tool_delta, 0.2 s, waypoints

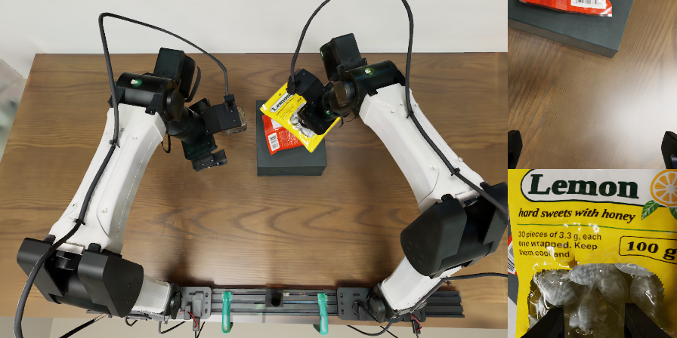R 115 613 348, -30 92 26, 64 0 76, 34. L -90 578 267, 37 92 12, 30 0 -95, 89. Camera 794, -2 94 34, 100 2 0

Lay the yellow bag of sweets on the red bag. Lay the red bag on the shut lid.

R502486508503501493489 L481504491498502504501
